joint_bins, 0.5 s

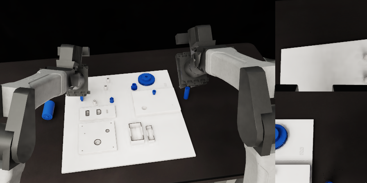R joints -1 111 84 -23 0 0, 483 -254 84, 65 0 -76, -1 -100 0, 32. L joints -18 130 99 -14 -6 -6, 551 90 34, 71 -11 -70, -15 -99 0, 7. Camera -121 10 706, 69 -12 -71, -16 -99 0

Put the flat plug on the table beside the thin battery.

154 126 127 127 129 127 111 128 128 128 128 128 128 0
